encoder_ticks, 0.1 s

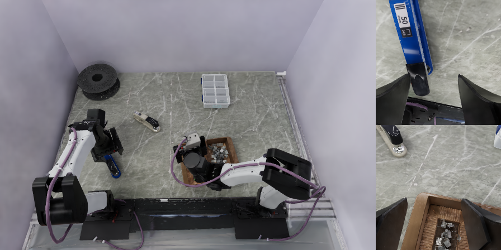R joints 70 89 32 34 49 12, 242 -5 107, 92 30 -25, 33 -94 8, 72. L joints 3 71 49 -55 -1 -23, 205 302 85, 21 2 -98, 42 -90 7, 64. Camera -177 12 962, 51 -2 -86, -2 -100 2
2840,3064,2416,2440,2606,2188,72,2084,2856,2601,1418,2037,1786,64

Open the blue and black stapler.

2876,3129,2493,2466,2580,2183,71,2093,2874,2616,1312,2034,1739,64
